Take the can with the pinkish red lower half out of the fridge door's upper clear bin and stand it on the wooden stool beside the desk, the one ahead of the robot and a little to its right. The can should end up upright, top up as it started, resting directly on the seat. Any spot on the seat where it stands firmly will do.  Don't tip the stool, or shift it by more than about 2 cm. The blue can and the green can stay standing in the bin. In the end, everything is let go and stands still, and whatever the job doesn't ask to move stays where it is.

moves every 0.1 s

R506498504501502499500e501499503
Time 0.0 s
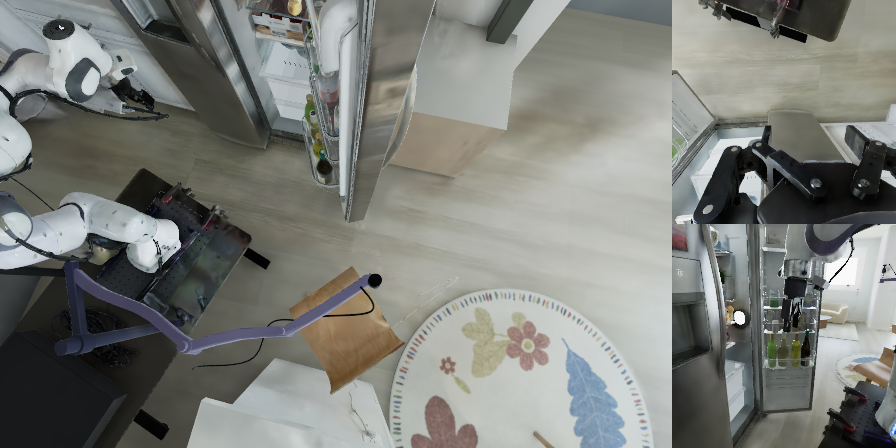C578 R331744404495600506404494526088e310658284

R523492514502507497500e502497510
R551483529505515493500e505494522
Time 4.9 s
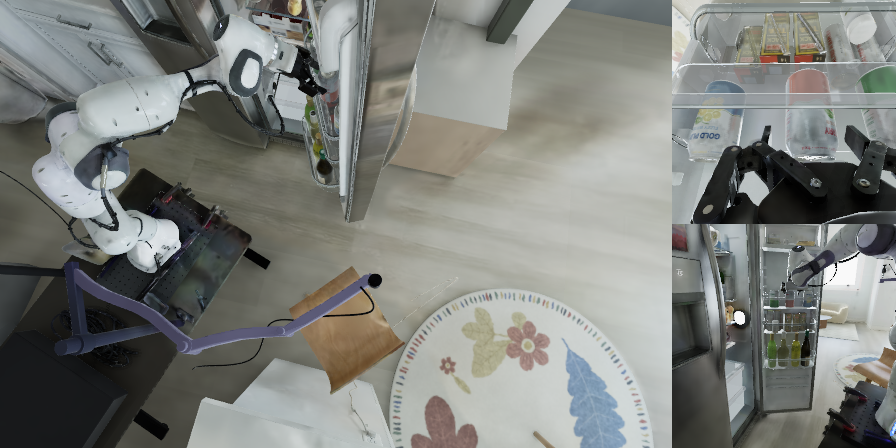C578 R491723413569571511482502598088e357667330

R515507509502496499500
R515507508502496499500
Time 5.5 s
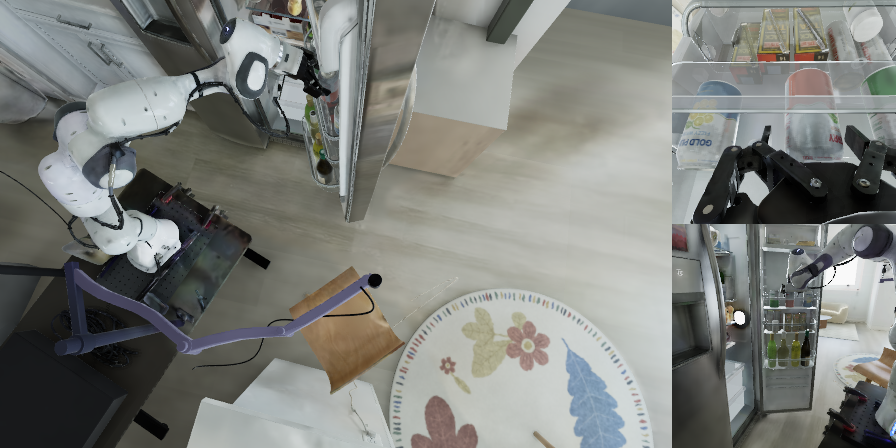C578 R494726413569571511482502598088e359669331

R511504507502496499500
R509502507502497499500
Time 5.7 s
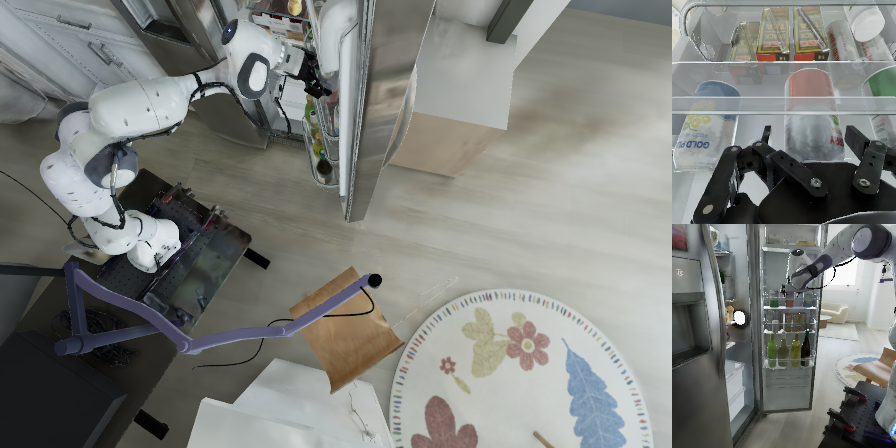C578 R494727414569571511482502598088e360670331

R508500506502497500500
R507500506502497500500
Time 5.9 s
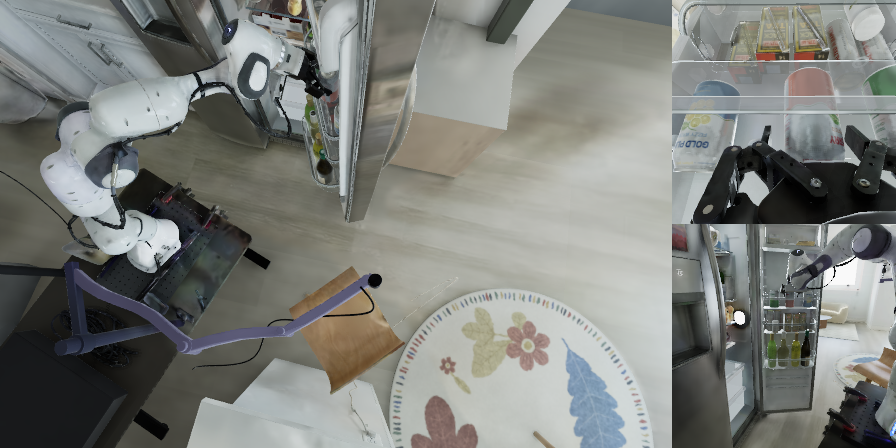C578 R494726414569571512482502598088e360670331

R507501506502497500500
R507501505502497499500
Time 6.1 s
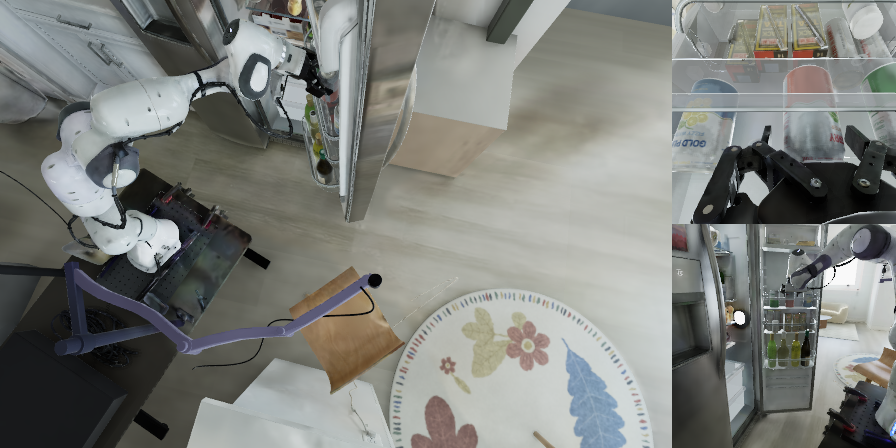C578 R495726414569571513480501598088e360670332

R505502504
R502501503
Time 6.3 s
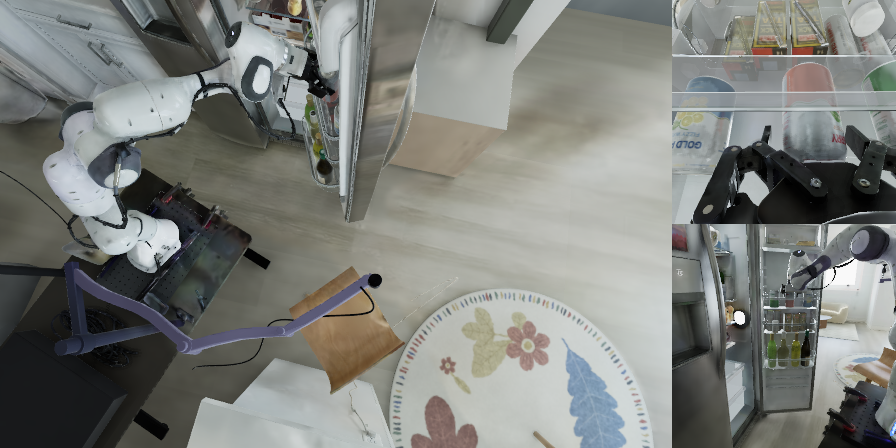C578 R496727415569571515479500598088e361671332

hold
R498499501
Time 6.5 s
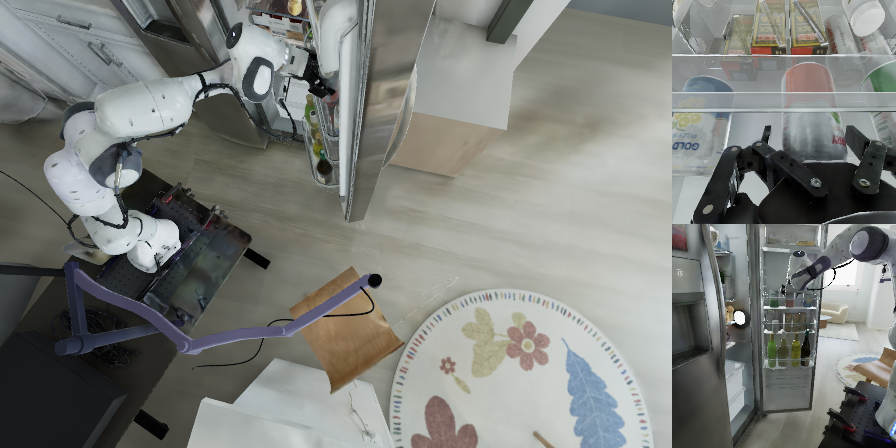C578 R497727415569571515479500598088e361671332

R498499500
R498499500
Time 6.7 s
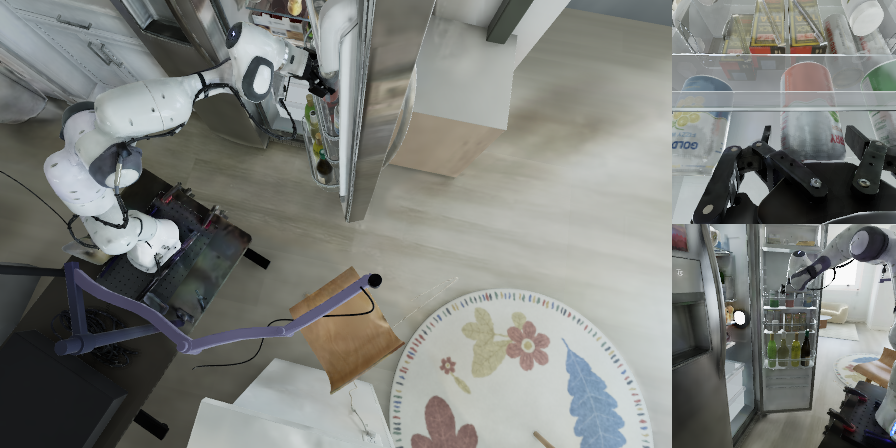C578 R497727415569570515479500598088e361671332

R498500499
R498500499
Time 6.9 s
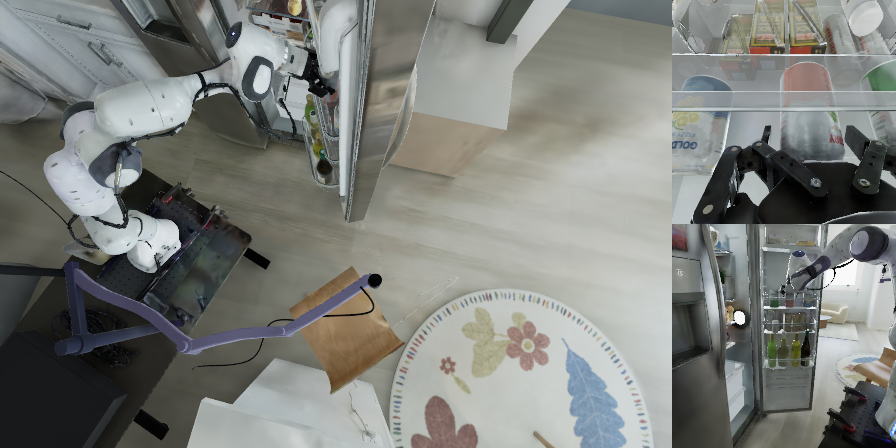C578 R496727416569570515479500598088e361671332

R499500498
R499500498
R499500498
hold
R498500499
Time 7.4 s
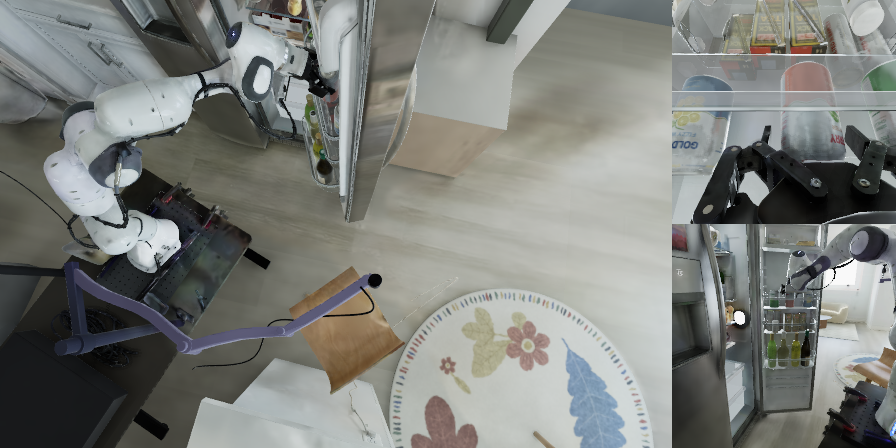C578 R497727415569570515479500598088e361671332

R498500499500500500460
R498499499500500500460
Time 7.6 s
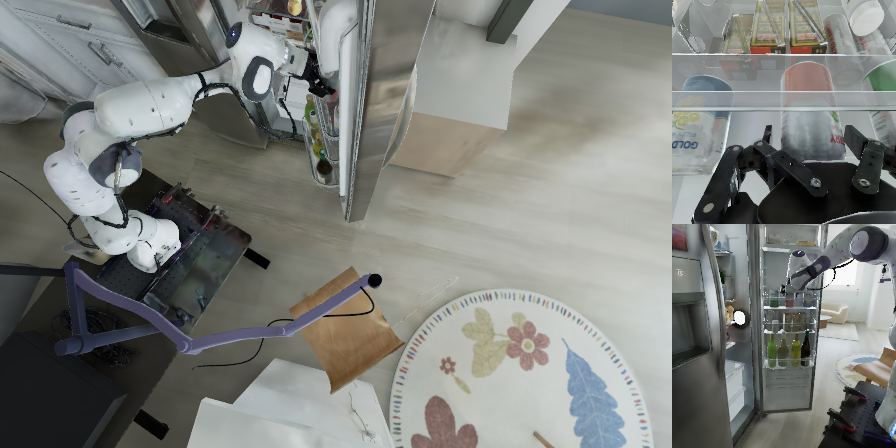C578 R497727415569570515479500598081e361671332

R498499499500500500460
R498499499500500500460
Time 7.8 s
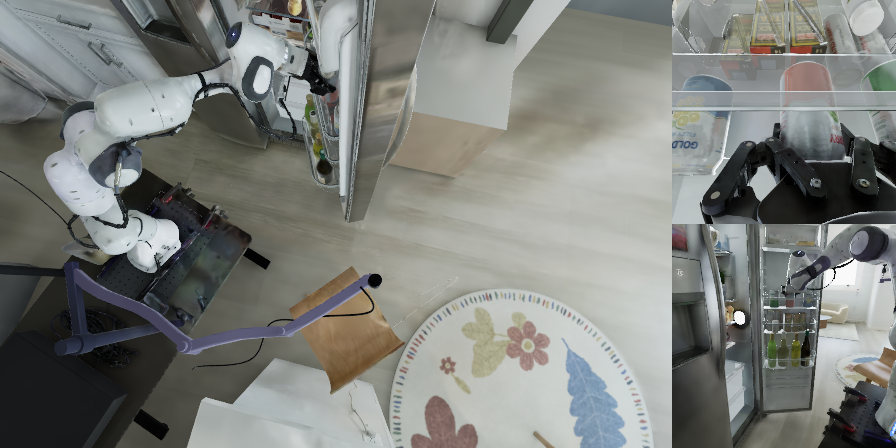C578 R497727415569570515479500598067e361671332

R498499499500500501460
R498499499500500501460
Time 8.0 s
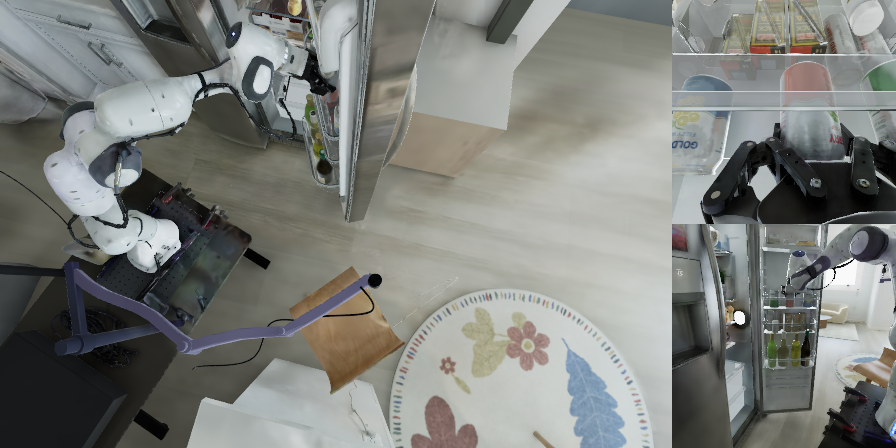C578 R497727415569570515479500598067e361671332

R498490499500500501460
R498480499
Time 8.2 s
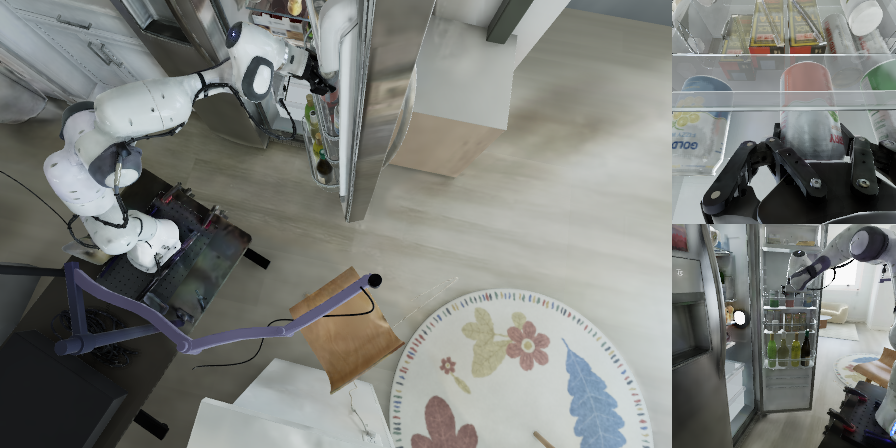C578 R496727416569571516479499598067e361671332

R498461499
R499442499
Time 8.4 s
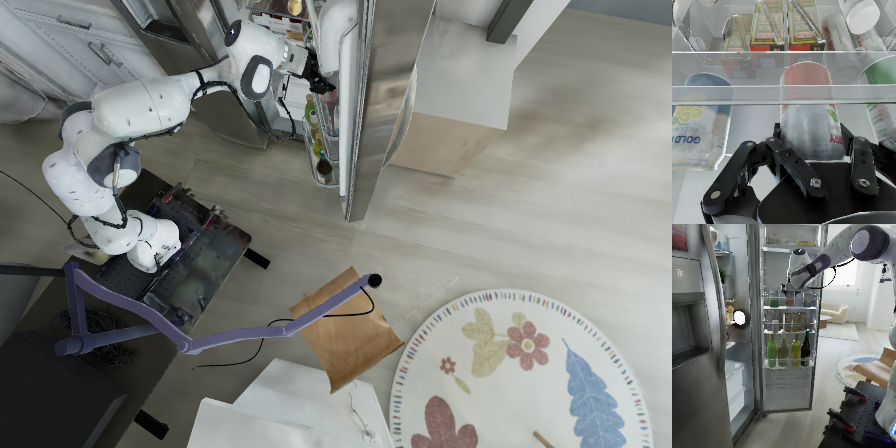C578 R496723415569571516479499598067e360670332

R497425498
R495416496
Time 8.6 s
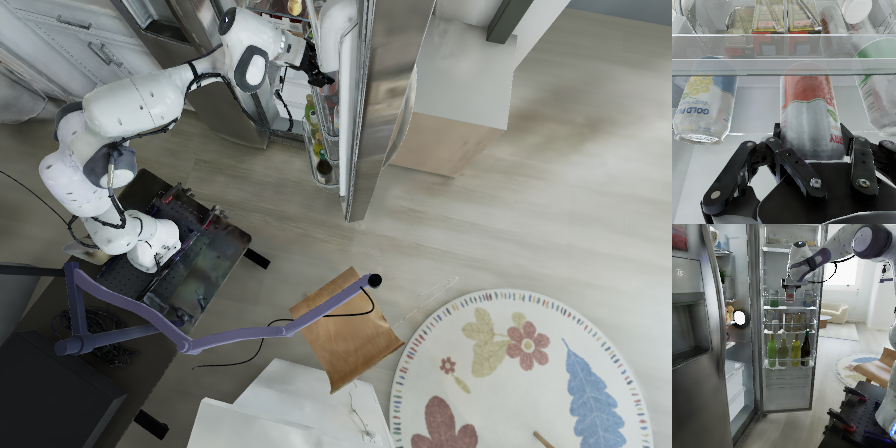C578 R495713415569571516479499598067e359669331

R485432488
R476451480
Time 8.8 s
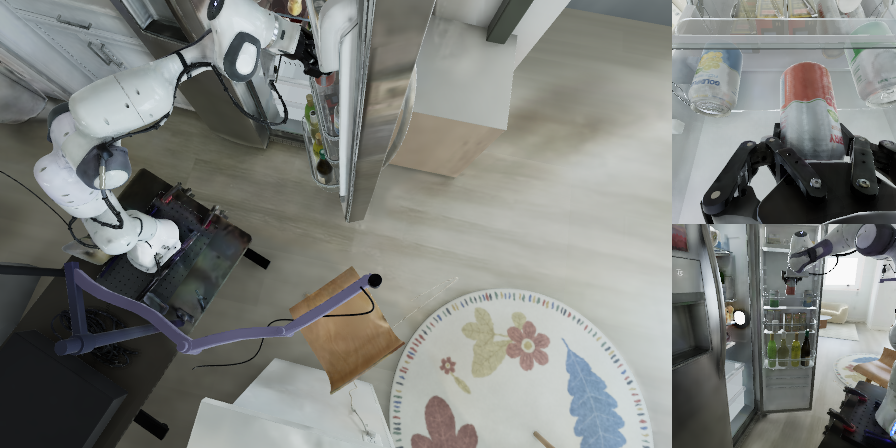C578 R493703414569570516479499598067e356667329

R469470473
R475485477
